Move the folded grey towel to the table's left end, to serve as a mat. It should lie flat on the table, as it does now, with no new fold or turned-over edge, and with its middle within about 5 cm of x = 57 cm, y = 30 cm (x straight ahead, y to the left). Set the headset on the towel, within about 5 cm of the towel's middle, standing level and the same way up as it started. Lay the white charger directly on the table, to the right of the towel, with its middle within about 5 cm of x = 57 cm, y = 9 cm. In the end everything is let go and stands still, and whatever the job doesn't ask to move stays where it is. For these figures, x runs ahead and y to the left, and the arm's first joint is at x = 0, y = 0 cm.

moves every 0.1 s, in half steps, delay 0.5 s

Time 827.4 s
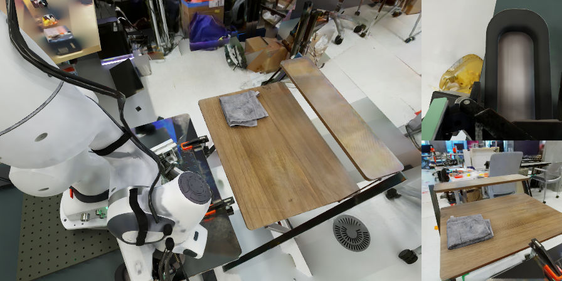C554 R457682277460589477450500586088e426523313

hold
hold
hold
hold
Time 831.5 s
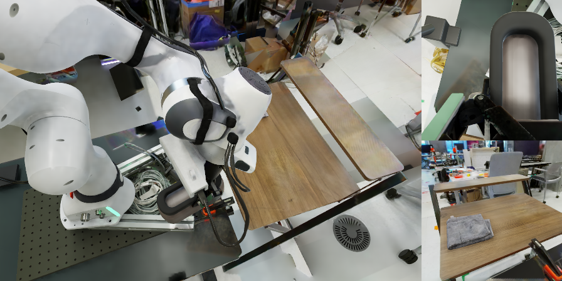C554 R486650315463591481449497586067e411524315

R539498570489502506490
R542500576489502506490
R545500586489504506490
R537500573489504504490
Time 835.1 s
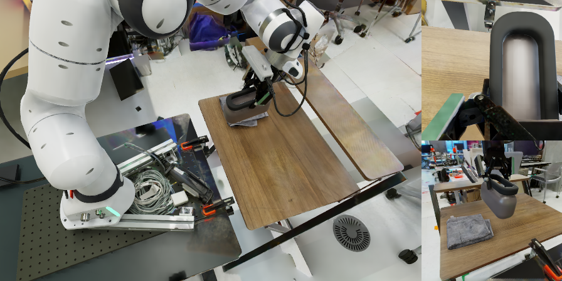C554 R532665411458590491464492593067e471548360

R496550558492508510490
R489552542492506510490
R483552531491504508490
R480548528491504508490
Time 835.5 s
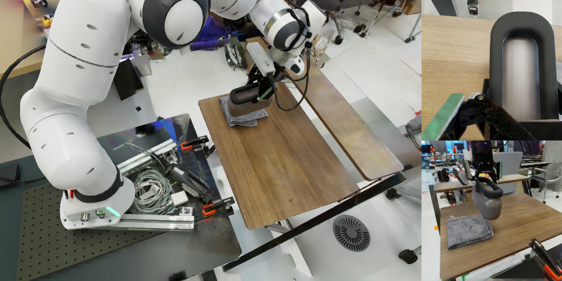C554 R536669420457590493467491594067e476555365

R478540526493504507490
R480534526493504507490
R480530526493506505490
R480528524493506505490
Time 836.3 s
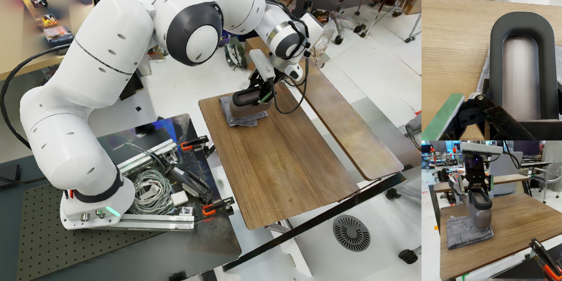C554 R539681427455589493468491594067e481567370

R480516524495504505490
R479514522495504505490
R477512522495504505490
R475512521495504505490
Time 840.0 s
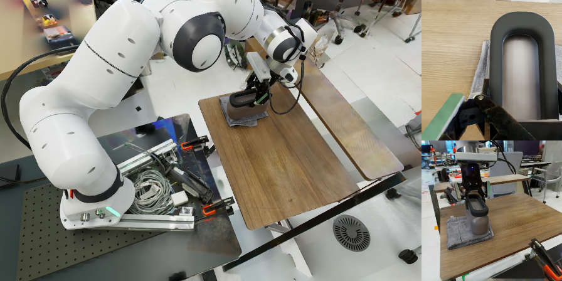C554 R537686430453588491470494595067e483573372

R508532509
R508530509
R505528507
R505528507
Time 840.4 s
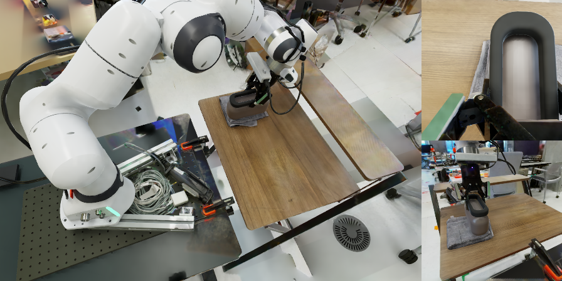C554 R537687430453588491470494595067e483573372

R505528507
R503514504502502498521
R500500500502502498521
R500500500502502498521
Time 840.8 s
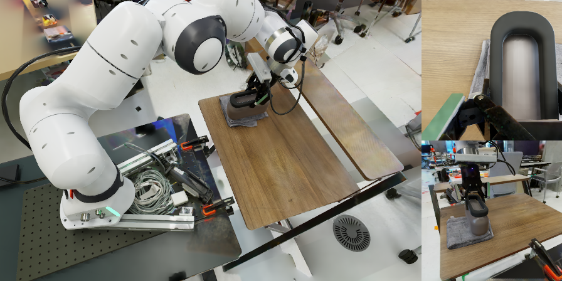C554 R537687430452587491470494595067e483574373

R500500500502500498514
R502482502502500498505
R505464503
R506434501
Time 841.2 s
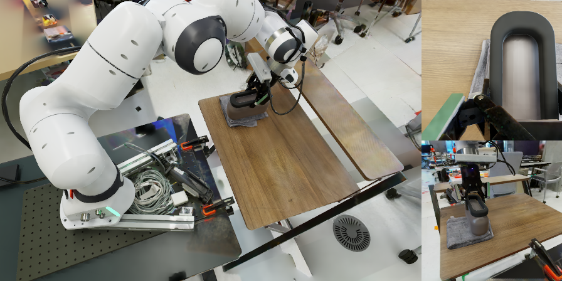C554 R537687430452587491470494595074e483575373

R504408497
R498386490
R491372483
R482368477
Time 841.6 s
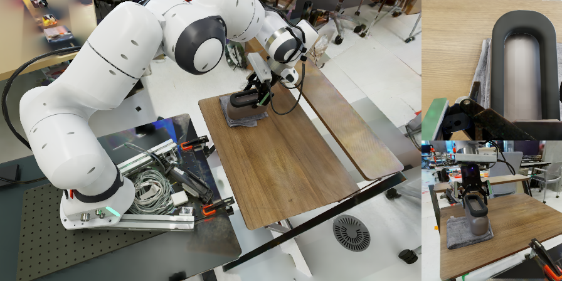C554 R538686431453588492470493595088e483574372

R475370472
R473410474
R474452478
R475488482
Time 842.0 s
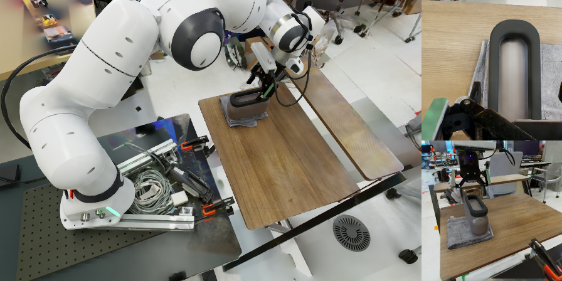C554 R540672431454588492469492595088e482569371

R477506484
R477510486
R482506489
R486502492
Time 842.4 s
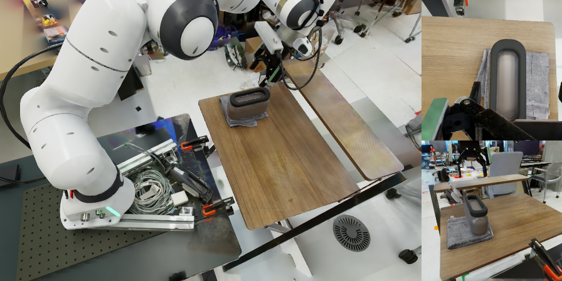C554 R540655429454589493469492595088e479562368

R491498495
R496498499
hold
R501502504
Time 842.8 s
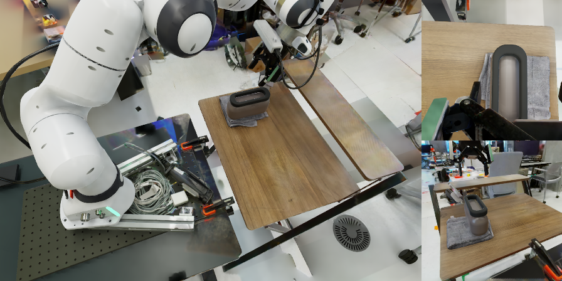C554 R538656428453588492470493595088e478560367

R501504504
R501504504
R501504504
R501502504
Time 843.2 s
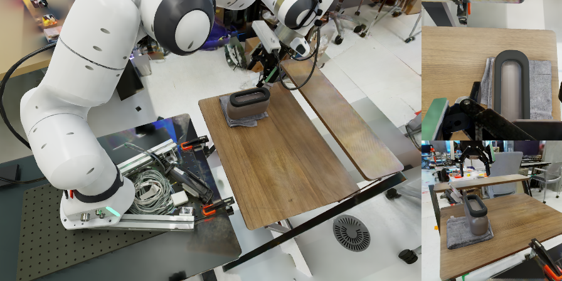C554 R537656427453588491470493595088e478559367

R501500504
R503500504
hold
hold
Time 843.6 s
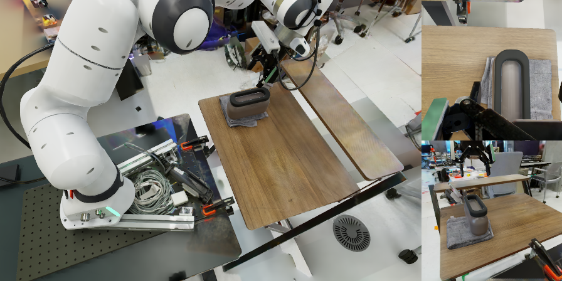C554 R537656427453588492470493595088e477558366

hold
hold
hold
hold
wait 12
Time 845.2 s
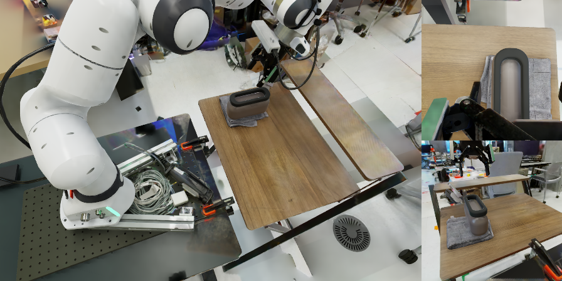C554 R537656427454588492470493595088e477558367

R481498473
R464498447502500500500
R457498440
R448496424506498497500
R440492413507496495500
R433492404509496494500
R425492397509496494500
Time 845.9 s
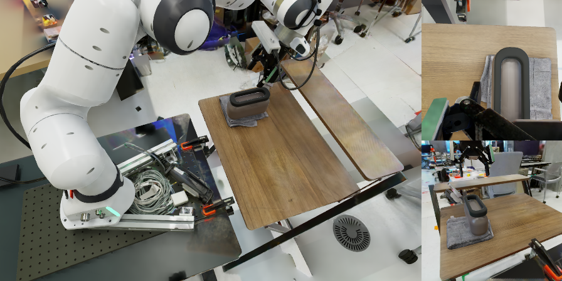C554 R537656427453588491470494595088e477558366

R423492394509496492500
R422494392509496492500
R422496392509496492500
R422498392511496492500
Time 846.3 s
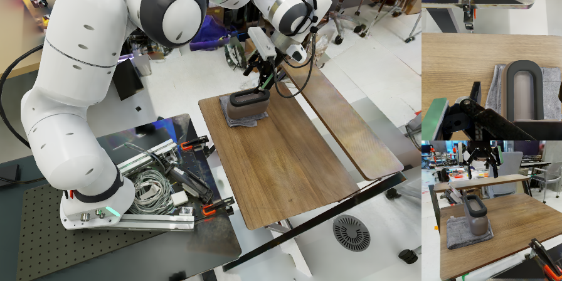C554 R532657419453588492471493595088e474551362

R425500393511496492500
R425502393510496490500
R425504395510496490500
R425506395510496490500
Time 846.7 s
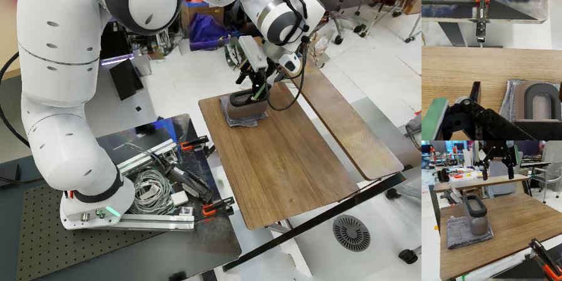C554 R524657407454588493469492595088e466541355

R425508397508496490500
R427510397508496490500
R430512398510496490500
R430514400511496492468
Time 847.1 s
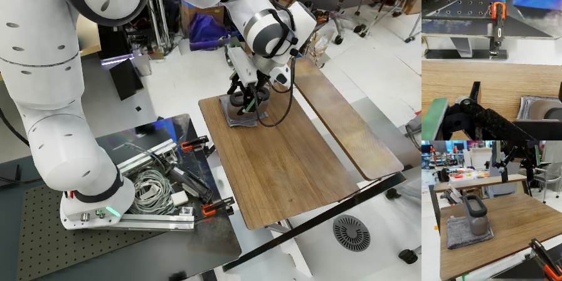C554 R515657392456589494468490594088e457533347

R430516400512496490468
R432518402512496490471
R432520402512496490481
R433522404510496490490
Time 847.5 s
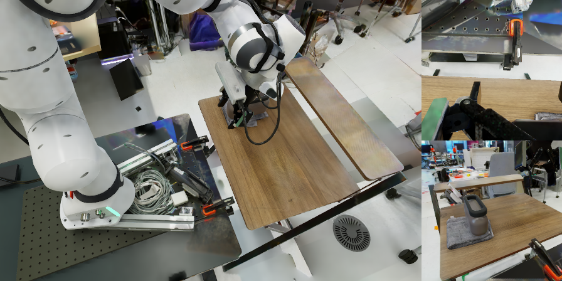C554 R509659380457590495467489594088e450528341

R433524406510496490500
R433528408512496490500
R434530410512496490500
R436530412512496490500
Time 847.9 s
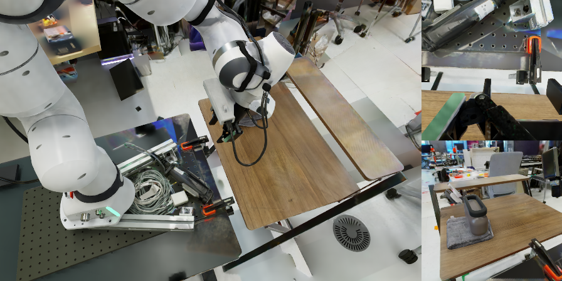C554 R501661367458591497465487593061e443525335

R436532414512496490500
R437534416512496490500
R440534423512496490500
R450526444510496490500
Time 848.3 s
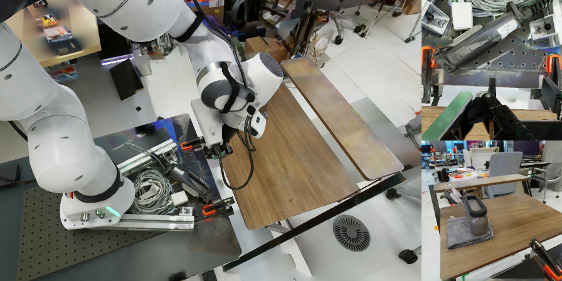C554 R494666352460592499464486592056e436523329

R456522455510498490500
R461518464510498490500
R464518466510496490500
R464518470509496492500
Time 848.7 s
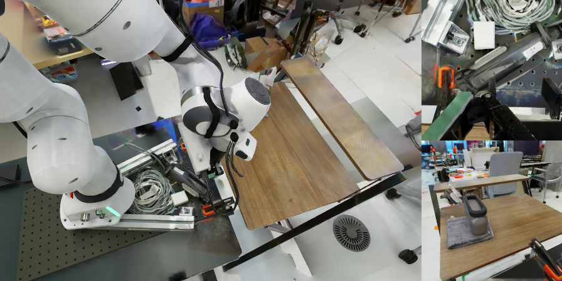C554 R487670339462592500463484591056e431522325

R467516475509498492500
R471514483509498492500
R473512484509498492500
R473512486507498493500
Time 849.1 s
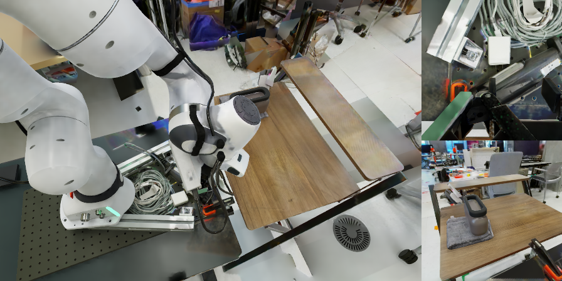C554 R484673332463593502462483591056e429522323

R473512486507498493500
R474512488509498492500
R477510494509498492500
R479506497507498493500
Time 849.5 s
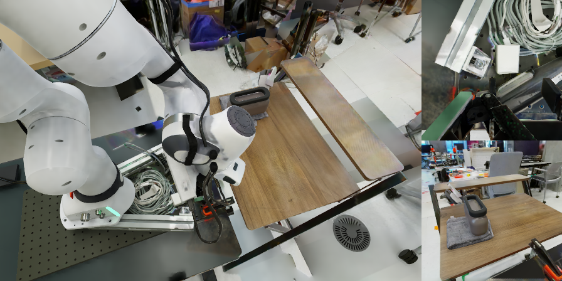C554 R482674328464593502462483591056e428522322

R480504501507498493500
R482504503507498493500
R482504503507498493500
R482504503507498493500
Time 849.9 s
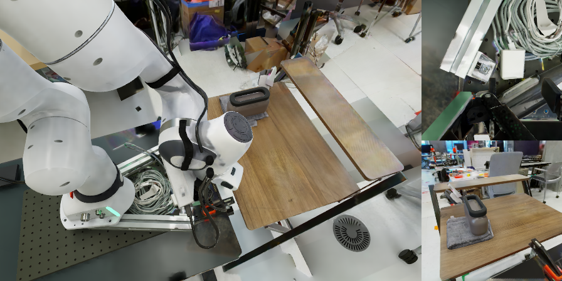C554 R480675326464593503461482591056e428522321

R482504503505500495500
R487502504505500495500
R492500503
hold
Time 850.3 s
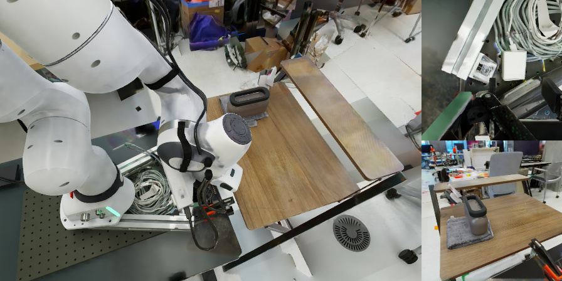C554 R480676325465593503461482590056e427522321

hold
hold
R504502497
R502502498
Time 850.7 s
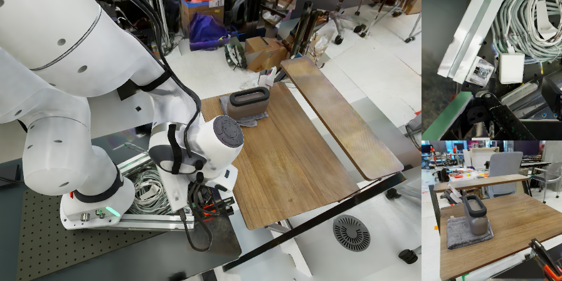C554 R478676326467594505460481590056e424522320

R502502498
R502502498
R502502498
R502502498
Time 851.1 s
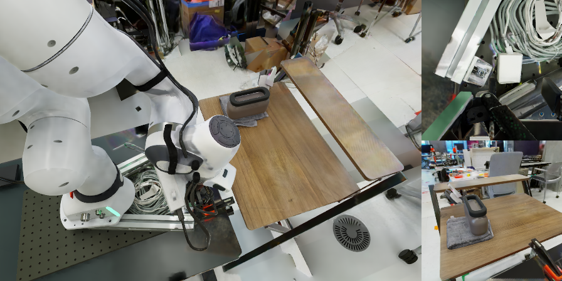C554 R478676326468595506460481590056e423522319

R502502498
R504502497
R504502497
R504502497
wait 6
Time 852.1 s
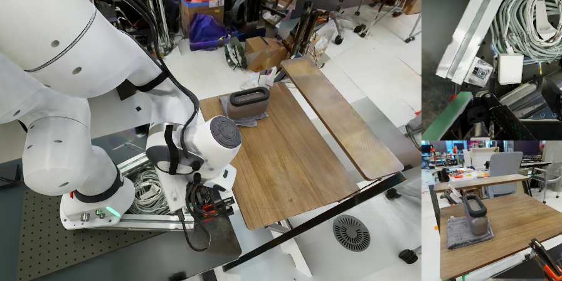C554 R478676326468594506460481590056e424522319

R490526504500496500500
R481550507
R475556508500496502500
R469562511
R472558513
R476552514
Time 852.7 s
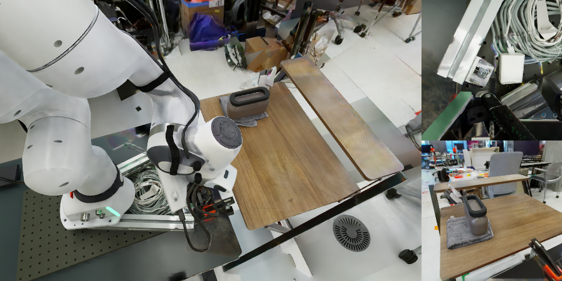C554 R478677325468594505460481590056e425522320

R478544514
R480536514
R484526511
R486520513
